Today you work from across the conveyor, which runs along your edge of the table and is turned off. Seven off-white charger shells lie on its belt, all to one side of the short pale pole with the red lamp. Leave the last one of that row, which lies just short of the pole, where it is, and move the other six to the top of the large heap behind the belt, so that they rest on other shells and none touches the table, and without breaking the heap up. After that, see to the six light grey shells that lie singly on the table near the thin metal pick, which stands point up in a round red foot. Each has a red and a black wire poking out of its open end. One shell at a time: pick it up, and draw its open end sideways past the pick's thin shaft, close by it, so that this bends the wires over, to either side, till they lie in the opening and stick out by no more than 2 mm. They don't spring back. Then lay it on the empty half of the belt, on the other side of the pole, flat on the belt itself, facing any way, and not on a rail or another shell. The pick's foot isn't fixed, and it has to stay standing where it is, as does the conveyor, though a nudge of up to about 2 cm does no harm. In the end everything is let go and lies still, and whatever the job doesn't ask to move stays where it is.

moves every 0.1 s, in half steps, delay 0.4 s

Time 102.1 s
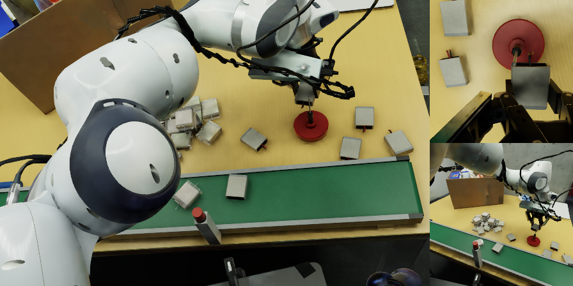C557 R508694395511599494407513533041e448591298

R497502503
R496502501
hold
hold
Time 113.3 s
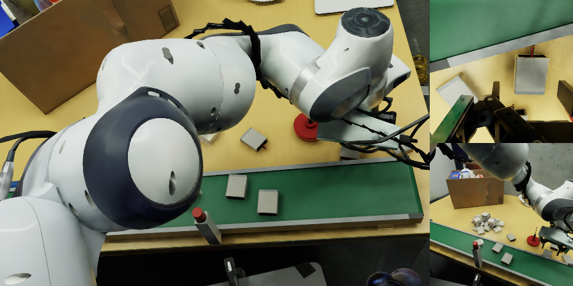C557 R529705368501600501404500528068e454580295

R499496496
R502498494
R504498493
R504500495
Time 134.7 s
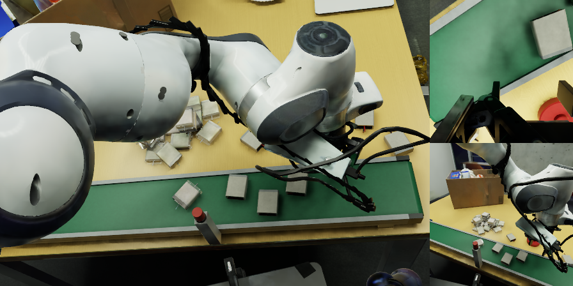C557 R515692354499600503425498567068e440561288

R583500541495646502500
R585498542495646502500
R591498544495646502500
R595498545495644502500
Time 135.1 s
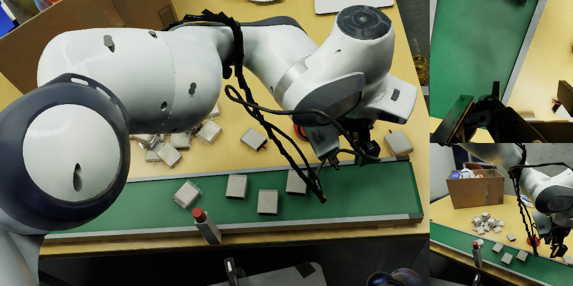C557 R527693358500600502479498598068e444570292

R596506546495636502500
R594516547495626502500
R566532535493600502500
R538544526493576502500
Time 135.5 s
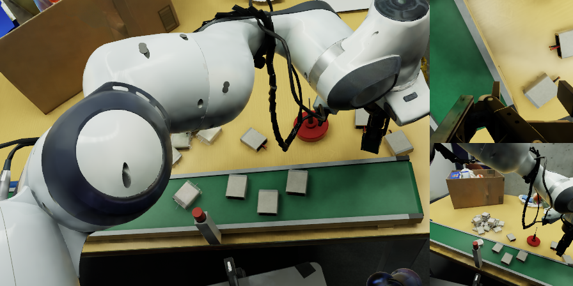C557 R543693364500600502558498582068e454582295

R511536517493548502500
R495520515494528500500
R489502513494516500500
R488488511496510501500
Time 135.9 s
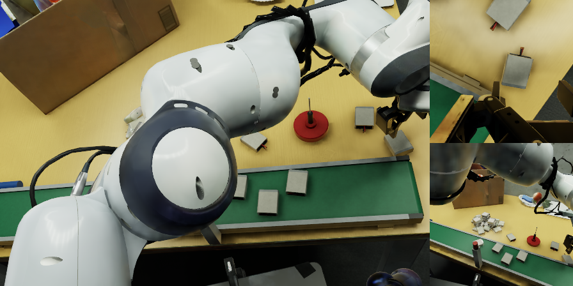C557 R556697368500600503592499540068e465592296

R492482506496508501500
R494482500496506501500
R494488498496506501500
R494494498
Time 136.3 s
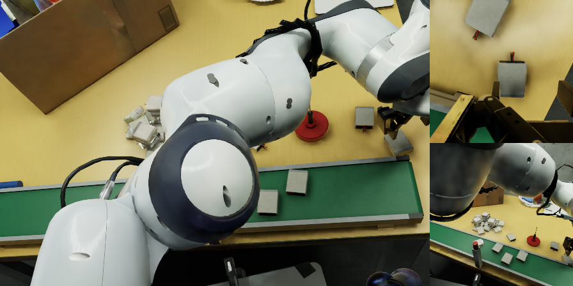C557 R556701369500600502595499531068e468598295

R494498498
R497502497
hold
R499502496
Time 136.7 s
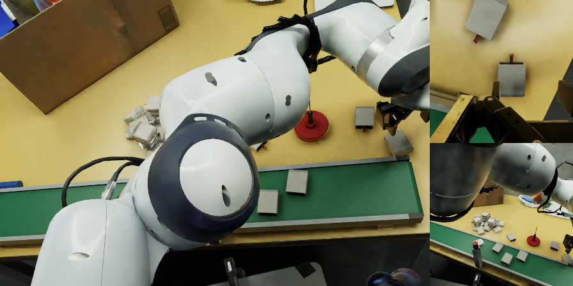C557 R555699370500600501596500528068e468598295

hold
hold
hold
hold
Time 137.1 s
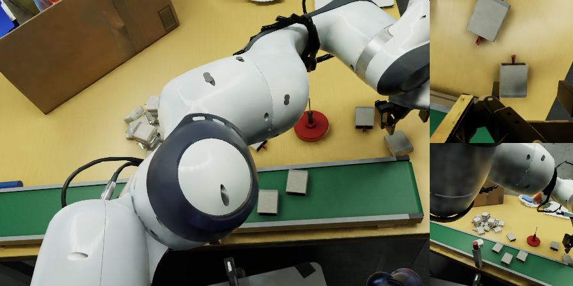C557 R555699370500600500596500528068e468598295

hold
hold
hold
R498518495
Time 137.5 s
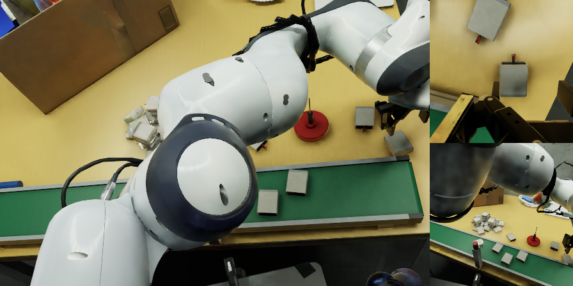C557 R555699370500600499596500528068e468598295

R494538487500498500500
R491560482
R487576481
R488572485
R491562490506496500500
R494538500506496500500
R496520505508496503500
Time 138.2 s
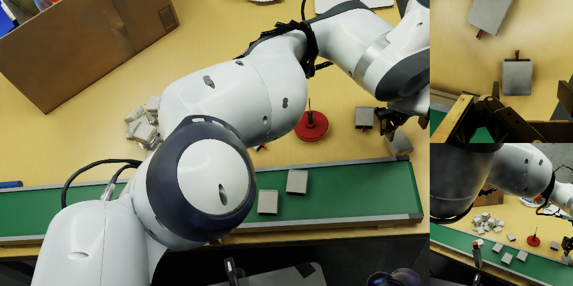C557 R554705367500600497596501528068e467600296

R499506510508496503500
R498502512509496503500
R498502512509496503500
R498502512509496503500
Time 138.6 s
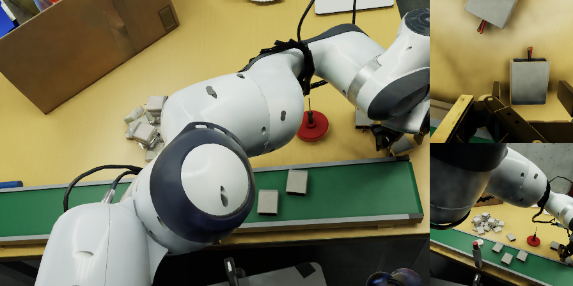C557 R553712364501600496596500527068e466603296

R499502508508496503500
R499502504
hold
hold
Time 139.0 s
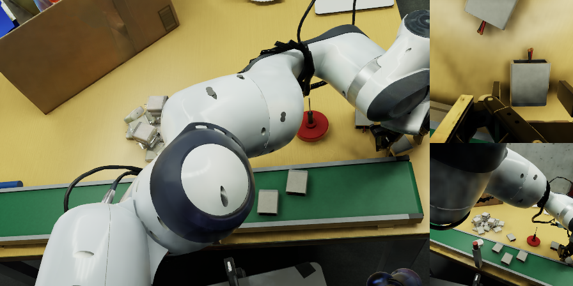C557 R553713365501600497596500528068e466603296

R499496502
R499494502
R499496502
hold
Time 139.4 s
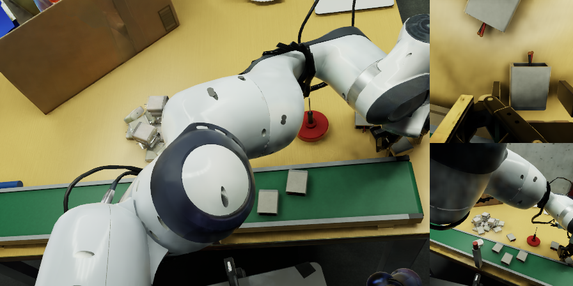C557 R553714365501600499596500529068e466603296

hold
hold
hold
hold
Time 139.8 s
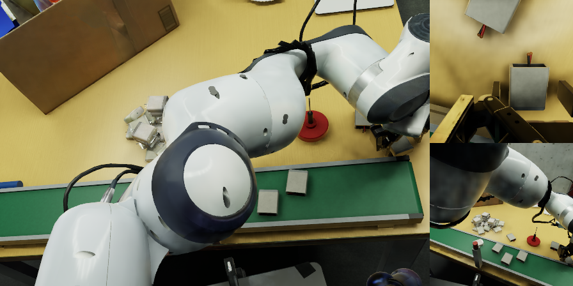C557 R553713366500600500596500529068e466602296

hold
R501500498498500499460
R501500498498500499460
R501500498498500499460
R501500498498500499460
R501500498498500499460
R501500498498500499460
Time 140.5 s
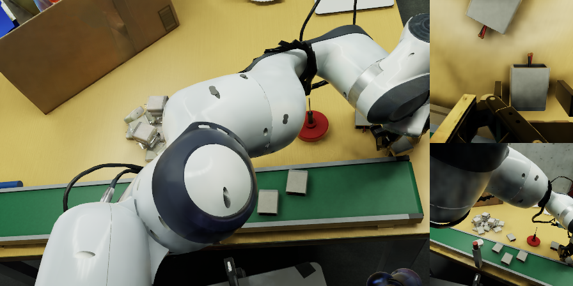C557 R553713366500600500596500529055e466602296

R501500498498500499460
R501500498498500499460
hold
hold
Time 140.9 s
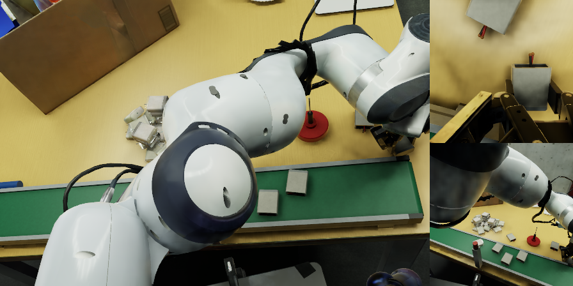C557 R553713366500600500596500529041e466602296

hold
hold
hold
hold
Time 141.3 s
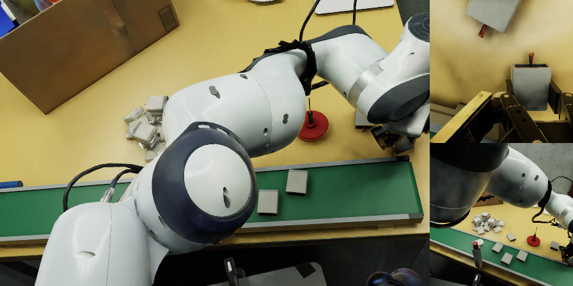C557 R553713365500600500596500529041e466602296

R500474500
R499450502
R483412518500482500490
R464382530500464500490
R436394550502424501490
R418416561501390503490
R412454561501368503490
R412484559501358503490
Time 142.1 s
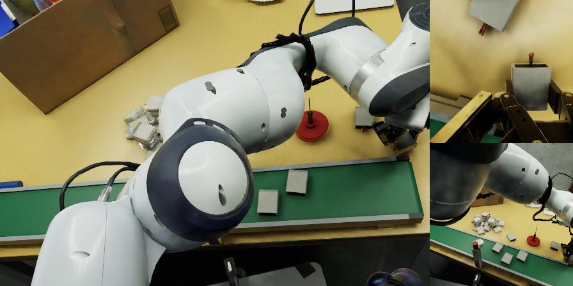C557 R553705367501600498593500535041e465599296

R419500557501354503490
R429504560501352503490
R436500565504350501490
R440498570506348502490
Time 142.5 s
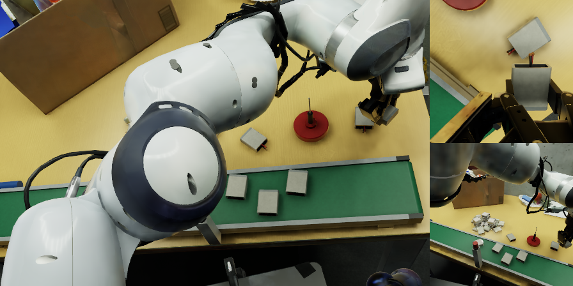C557 R543694376501600499565500576041e460592297

R435496573506348502490
R432496574508348503490
R424496567508356503490
R416496560506362502490
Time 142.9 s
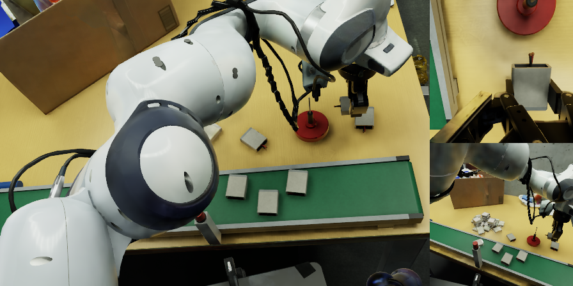C557 R529695385500600497486503599041e458592297

R424496542506390502490
R431496527506416500490
R458498517506448500490
R479500506504470499490
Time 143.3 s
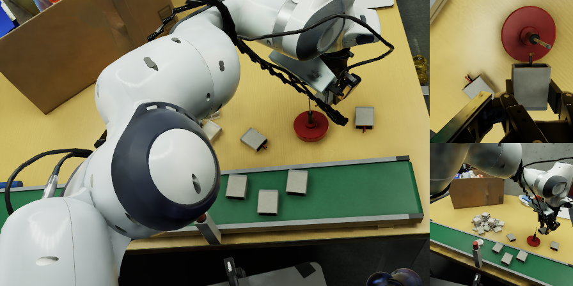C557 R516695394500600497423502563041e456592297

R496500501504486499490
R503500499504492499490
R503500499504496499490
R503500499504496499490
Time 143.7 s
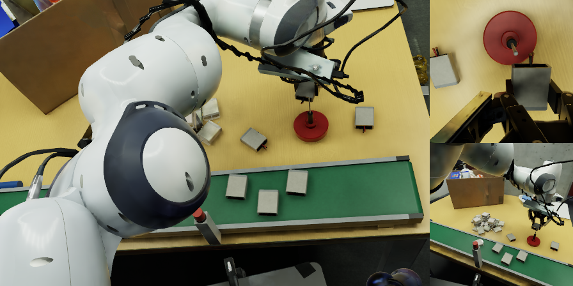C557 R507694398500600498406501534041e454592298

hold
hold
R496498499
R496498501
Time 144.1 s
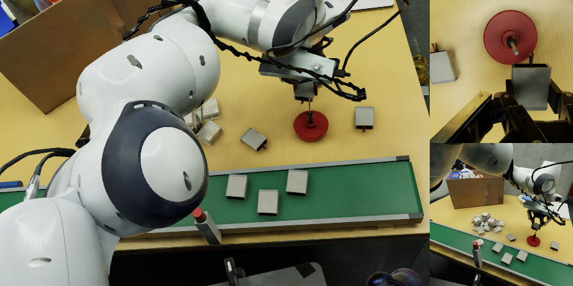C557 R508694397500600499405501532041e453591298

hold
R500506494
R503510486
R508510482
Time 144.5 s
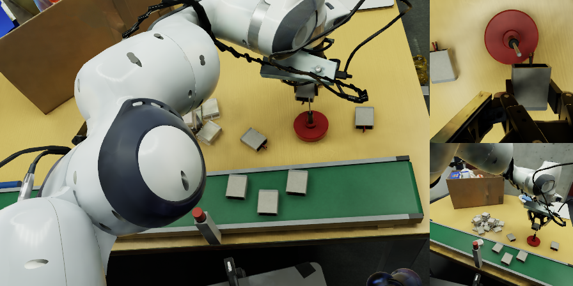C557 R508694397500600500405500531041e453590297

R512506479
R517500482
R520498486
R523496489
